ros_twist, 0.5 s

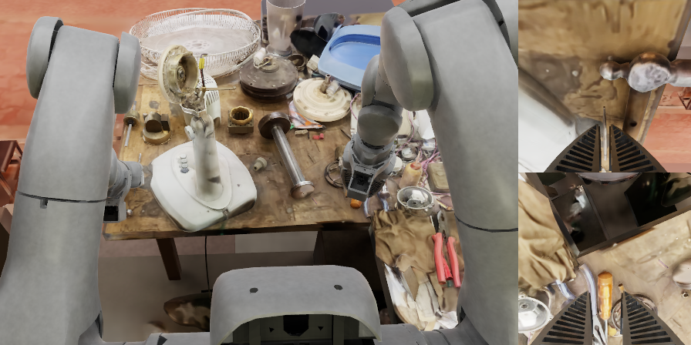R 495 -233 78, 25 -12 -96, 41 91 0, 37. L 581 305 22, 59 0 -81, 0 100 0, 11. Camera -121 36 868, 65 -4 -76, -4 -100 1

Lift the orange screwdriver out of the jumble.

right_twist: {linear: {x: 0.000, y: 0.000, z: 0.000}, angular: {x: 0.00, y: 0.00, z: 0.00}}
right_gripper: {position: 0.038}
left_twist: {linear: {x: -0.074, y: -0.049, z: 0.105}, angular: {x: 0.14, y: 0.23, z: -0.62}}
left_gripper: {position: 0.030}
